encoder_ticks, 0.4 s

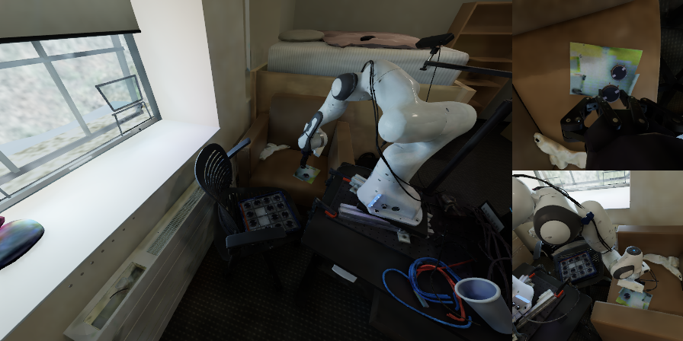R joints -45 74 3 -92 -11 166 -40, 437 -389 -230, -1 -1 -100, -9 100 -1, 45. Camera 117 684 618, 44 -63 -65, -82 -57 0
1531,2895,2081,997,1920,3940,1591,45

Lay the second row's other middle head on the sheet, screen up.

1526,3017,2091,1151,1915,3907,1567,26
